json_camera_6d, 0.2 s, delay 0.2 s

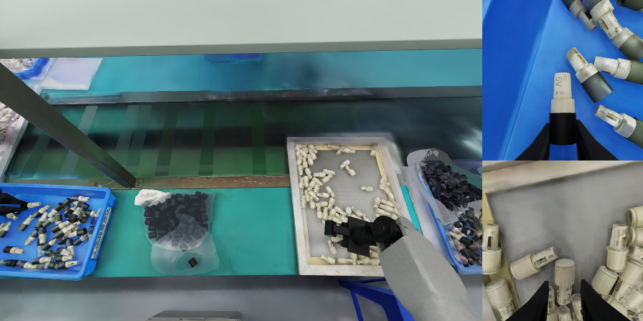R 327 257 714, -20 40 90, 22 -87 44, 27. L -799 168 793, 58 25 77, 20 88 -44, 22. Camera 806, -2 -45 -89
{"right": {"position": [0.327, 0.257, 0.714], "rotation": [-0.956, -0.281, -0.086, 0.217, -0.873, 0.437], "gripper": 0.027}, "left": {"position": [-0.799, 0.168, 0.793], "rotation": [0.786, -0.411, -0.461, 0.202, 0.876, -0.437], "gripper": 0.022}}

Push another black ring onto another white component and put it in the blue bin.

{"right": {"position": [0.327, 0.257, 0.714], "rotation": [-0.956, -0.281, -0.086, 0.217, -0.873, 0.437], "gripper": 0.028}, "left": {"position": [-0.799, 0.171, 0.799], "rotation": [0.787, -0.414, -0.457, 0.203, 0.874, -0.441], "gripper": 0.017}}
